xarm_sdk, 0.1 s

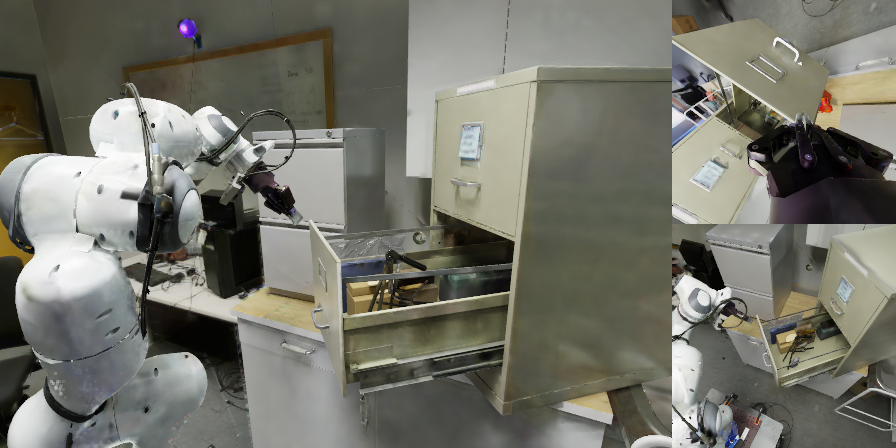R 509 44 453, 36 -52 -77, 36 84 -40, 0. Camera -192 -533 662, 82 52 -25, 53 -85 -3
arm.set_servo_cartesian([508.7, 43.6, 453.3, -152.5, 29.4, 171.3])
arm.set_gripper_position(4)

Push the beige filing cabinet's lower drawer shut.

arm.set_servo_cartesian([505.5, 41.2, 419.1, -151.0, 31.0, 170.0])
arm.set_gripper_position(3)
